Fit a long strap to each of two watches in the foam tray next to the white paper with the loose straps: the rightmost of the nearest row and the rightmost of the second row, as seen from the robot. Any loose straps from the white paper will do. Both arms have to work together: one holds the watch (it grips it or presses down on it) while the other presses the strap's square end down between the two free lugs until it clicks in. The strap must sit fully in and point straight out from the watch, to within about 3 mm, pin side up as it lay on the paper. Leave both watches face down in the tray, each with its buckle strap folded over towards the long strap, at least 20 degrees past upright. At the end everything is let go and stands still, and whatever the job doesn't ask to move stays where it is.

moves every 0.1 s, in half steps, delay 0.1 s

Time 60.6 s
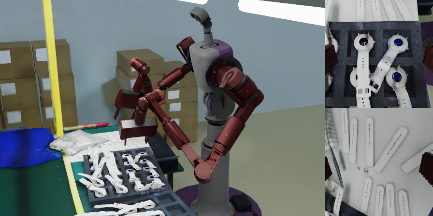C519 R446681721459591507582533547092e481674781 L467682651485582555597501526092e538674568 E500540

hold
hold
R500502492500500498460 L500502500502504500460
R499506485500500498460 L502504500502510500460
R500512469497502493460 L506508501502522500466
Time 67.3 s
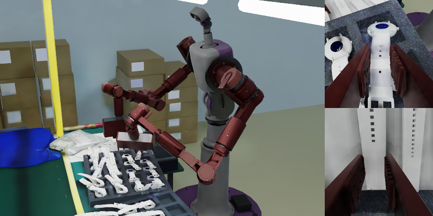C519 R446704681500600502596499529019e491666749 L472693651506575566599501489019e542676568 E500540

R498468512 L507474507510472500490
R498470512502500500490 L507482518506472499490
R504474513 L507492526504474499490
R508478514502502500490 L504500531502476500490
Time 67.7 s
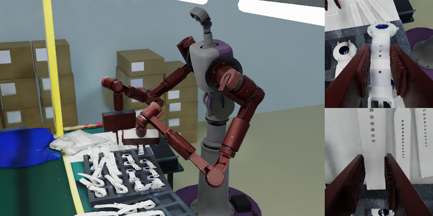C519 R446697684500600503596499529019e489664749 L473687653493570571599500510019e550679567 E500540

R512480512 L505506529500478500490
R516484511502500500490 L505508525500482500490
R522486512 L503516517500484500490
R526488513502500500490 L500524508500486500490e533520521
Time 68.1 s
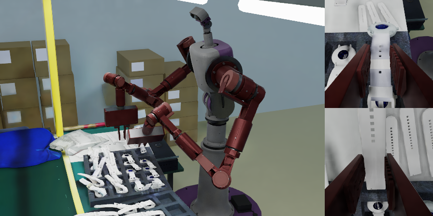C519 R448693686499600504596499528019e489664749 L473688658481570569596500526019e556683570 E500540

R532494514504502501490 L502526502500492500490e529518518
R536498513 L502526500
R535498511 L502522500
R535500509502500500490 L500518500
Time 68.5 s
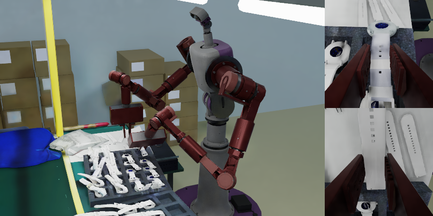C519 R455691689499600506596499527019e491667750 L474693660478570568595500531019e561686573 E500540

R531502506 L500512500
R529502506 L500508500
R527502505502500500490 L500504500500498500516
R524504503 L500502500500498500515
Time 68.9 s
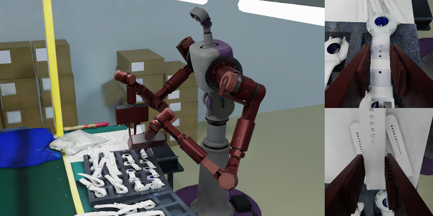C519 R461691691499600507596499527019e495670750 L474695660477570568595500531022e562686573 E500540

R519504498502500500490 L500500500500500500507
R517506495 Le502506513
R514506490 L499494506e495508515
R508506489502502500490 L498488512
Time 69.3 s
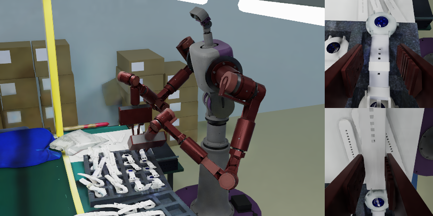C519 R465692690498600508596499527019e497671750 L474695660477570568595500532034e562687574 E500540

R507506487e494494499 L495486517500500500490
R505506487e492494500 L493482527500502500490
R502504490 L489490537500504500500
R502504492 L488500542500506500500
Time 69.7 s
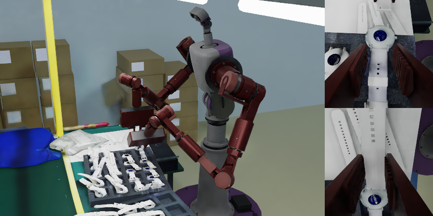C519 R467694688499600509596499526019e497670749 L472693664478570568595500531026e558687577 E500540

R503502494 L489502539500506500500
L490502531502506502500
L494502521e493508525
L498502512e496508522
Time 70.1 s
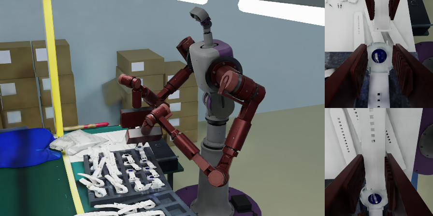C519 R467694687499600509596499526019e497670748 L470693672480569569596501527025e554687581 E500540

L499500506
hold
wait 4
L498502498
L498506498
